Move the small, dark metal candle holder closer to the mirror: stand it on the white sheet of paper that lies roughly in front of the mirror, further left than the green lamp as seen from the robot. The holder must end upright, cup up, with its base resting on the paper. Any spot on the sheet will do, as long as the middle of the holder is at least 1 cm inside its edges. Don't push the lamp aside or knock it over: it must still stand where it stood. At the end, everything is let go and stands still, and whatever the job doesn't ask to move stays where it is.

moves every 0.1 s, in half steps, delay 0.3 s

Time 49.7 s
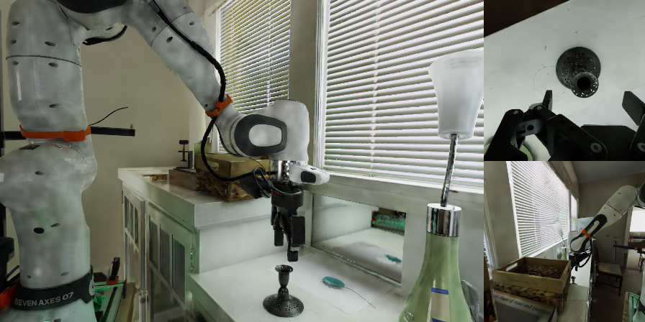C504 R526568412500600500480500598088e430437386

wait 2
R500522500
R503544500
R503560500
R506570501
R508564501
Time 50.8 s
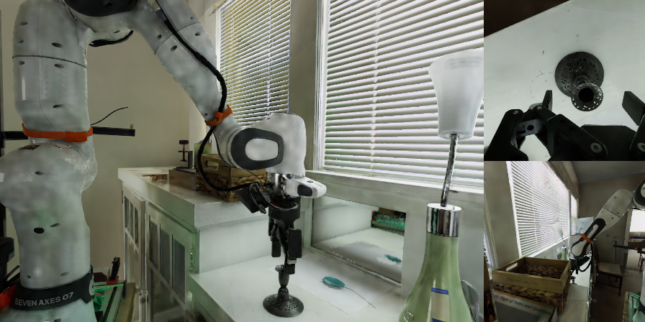C504 R524576412500600501479499598088e434438387

R511510501500502500460
R511510501500500500460
R510508500498500501460
R508506501498500501460
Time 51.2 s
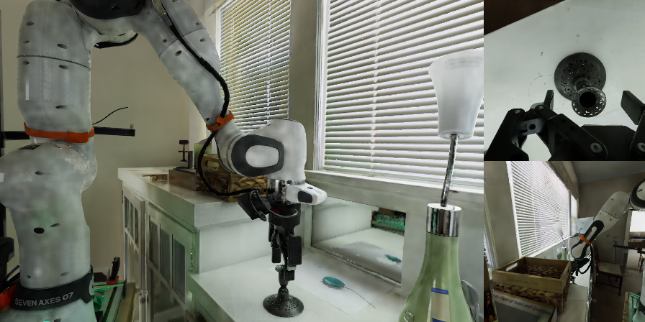C504 R524579412500600501480499598081e436439388

R508504501498500501460
R508500501500500500460
R504500499500500500460
R502500499500500500460
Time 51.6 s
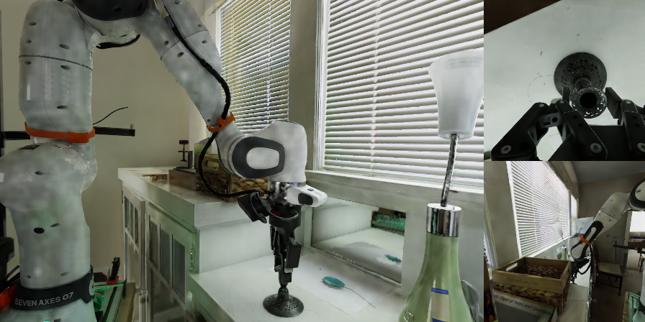C504 R525580413500600501480499598047e437439388

R500500497500500500460
hold
hold
hold
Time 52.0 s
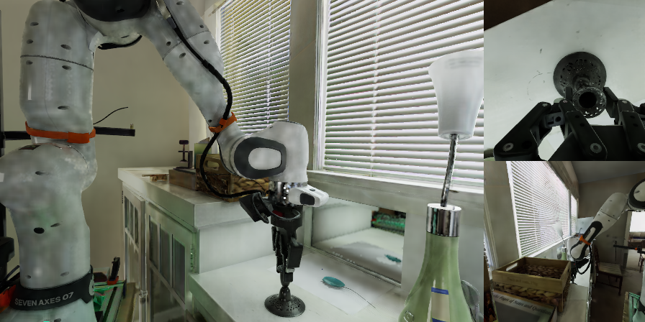C504 R526580413500600501480499598043e438439388

hold
R504476499
R507450500
R522436503
R532426506
R524438505
R510456503
R496472501
R489480499
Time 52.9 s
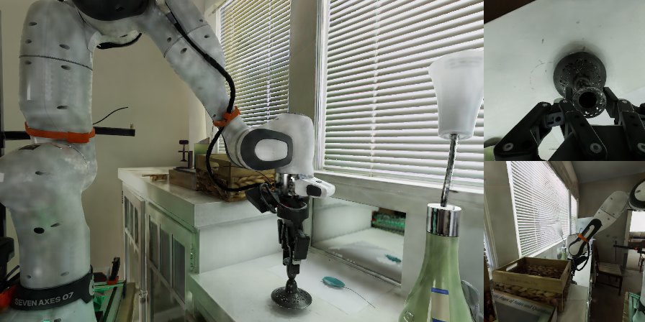C504 R530574413501600501481499598043e437439388

R489484499
R492486499
R494492499
R496496501
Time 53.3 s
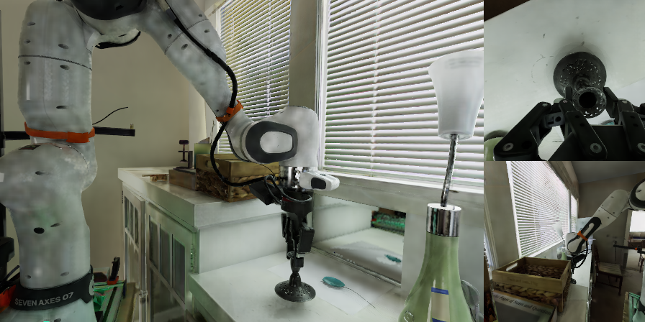C504 R531571413500600500481500598043e436439388

R496502501
R496504501
R496506501
R496504501
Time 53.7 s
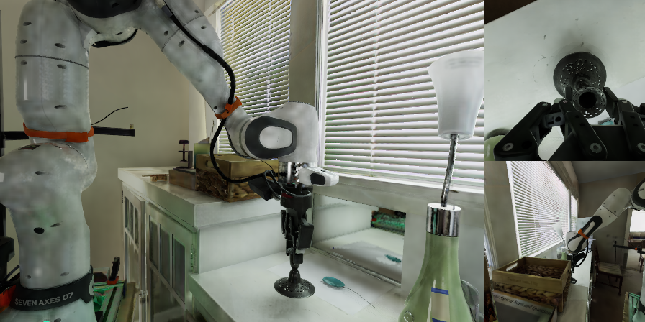C504 R531569413500600500481500598043e435438388

hold
hold
hold
hold
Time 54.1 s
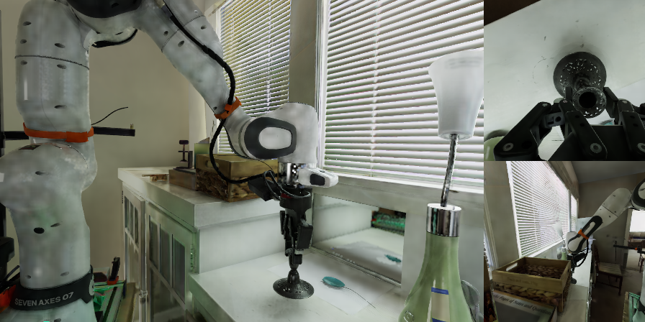C504 R530570413500600500480500598043e435438388

hold
hold
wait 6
R529500505
R559500511
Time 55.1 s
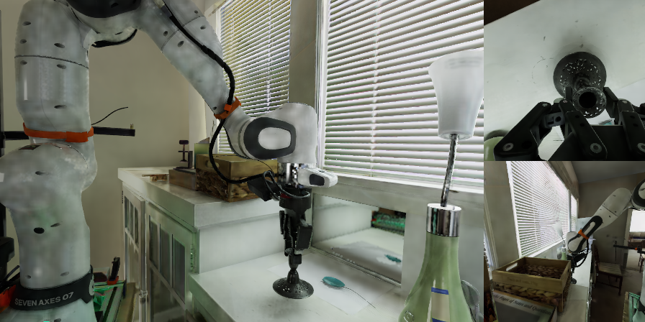C504 R530570413500600501480499598043e435438388

R588502516
R609508520
R613516519
R608528516498500507490
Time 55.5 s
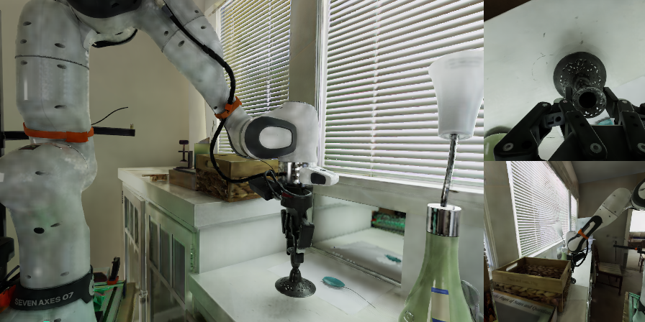C504 R533568414501600501480499598043e436439388

R600534512496500508490
R587536509496500508490
R565532503496500508490
R550536499496500508490
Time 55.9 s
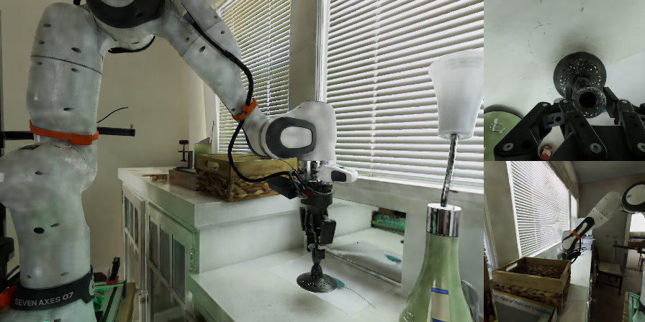C504 R546568417504600502480499598043e444442390

R538538496496500508490
R531538494496500508490
R527536492496500508490
R525532493498500507490
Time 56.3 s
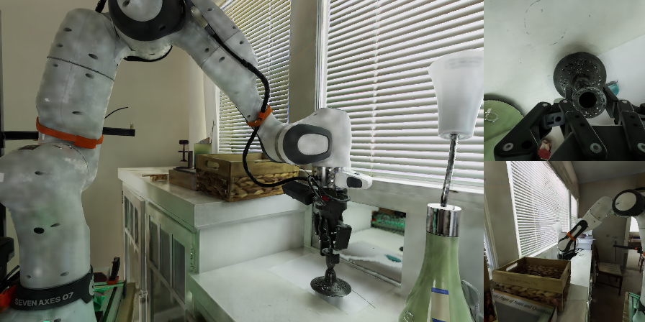C504 R554572419503600502480499598043e453446392

R522532493496500505490
R520532493
R517532492
R517530492
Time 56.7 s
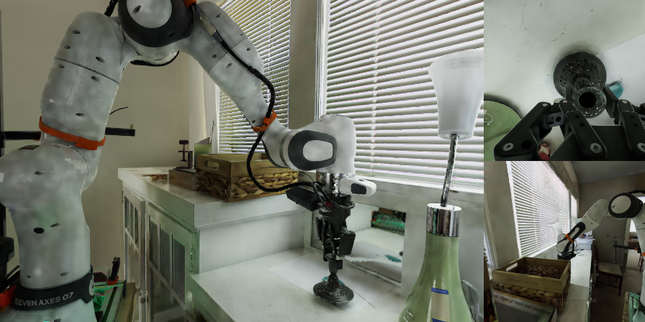C504 R556575420502600501480499598043e456448393

R520524493
R520520493
R521516494
R520516493
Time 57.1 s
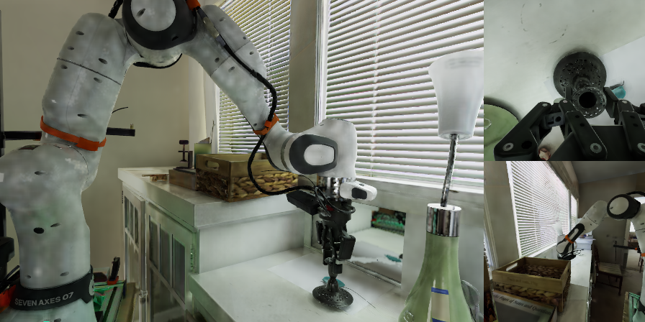C504 R555577419501600501480499598043e457449393

R520516493
R517516492
R512512493
R508506494
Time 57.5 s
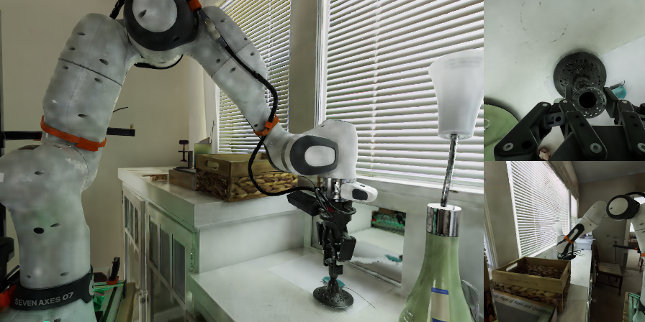C504 R556578419501600501480499598043e458450394

R502504496
R496504495
R495504496
R495504496
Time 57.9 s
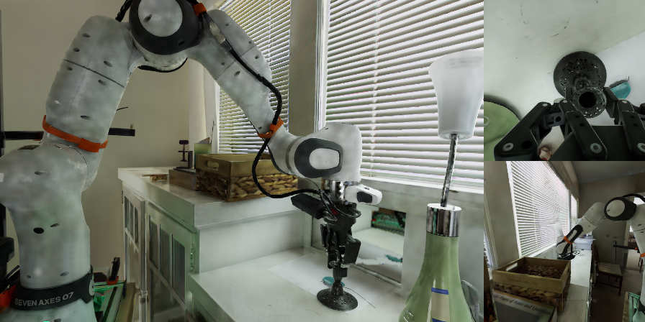C504 R558579419501600501480499598043e460451394

R495504496
R495504496
R495504496
R495504496500500503540
R495504496500502503540
R495504496500502503540
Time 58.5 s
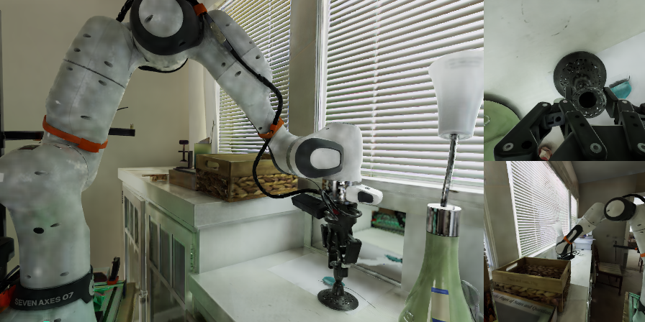C504 R559579419501600500480500598043e460451394

R498498501502502499538
R502490506502500499529
R503486508502500496520
R503486508503500498512
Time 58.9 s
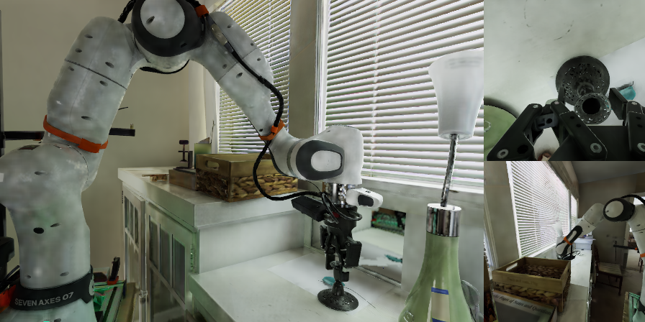C504 R558581418499600499480500598063e461452394

R499490506
R498492507
R496494505
R495496504
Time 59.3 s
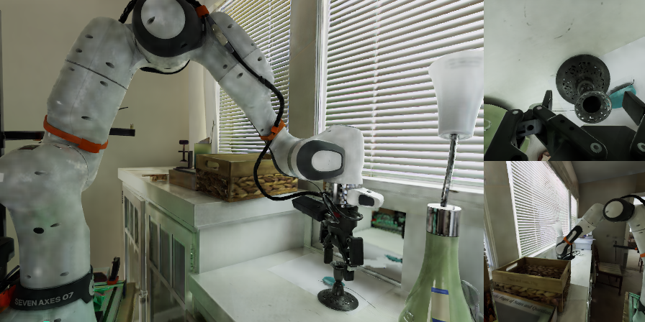C504 R558581418499600499480500598088e461452394

R494498502
R494500502
R493502500
R494502499
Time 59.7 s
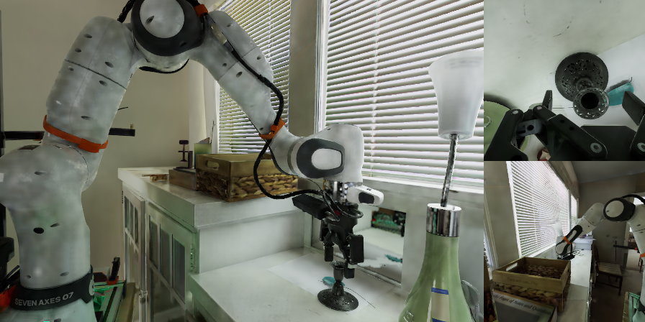C504 R559580418500600500479500598088e461451394

R493472498
R493440498
R487406493
R476382488
